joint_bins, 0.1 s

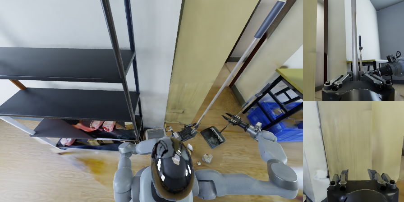R joints -48 -16 -13 65 107 14 -67, 495 -598 635, 82 54 -20, 54 -84 -4, 48. L joints 12 -79 42 -113 -46 12 -22, 385 -318 696, 43 -88 20, -90 -44 -2, 12. Camera -49 64 1491, 65 -2 -76, -3 -100 -1

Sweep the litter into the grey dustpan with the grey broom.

132 124 127 136 131 130 124 127 128 128 128 128 128 128 128 0
